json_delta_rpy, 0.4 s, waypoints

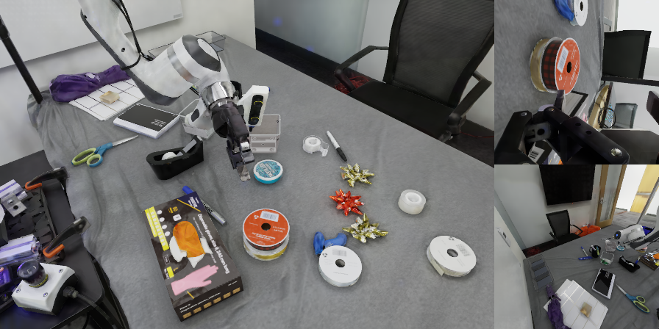R 538 -295 134, -24 -89 -39, -10 -38 92, 88. Camera 265 -721 615, 40 62 -67, 81 -58 -6

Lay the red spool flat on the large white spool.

{"arm": {"position": {"x": 0.8, "y": -2.6, "z": 1.3}, "rotation": {"roll": -0.1, "pitch": -0.1, "yaw": 0.0}}}
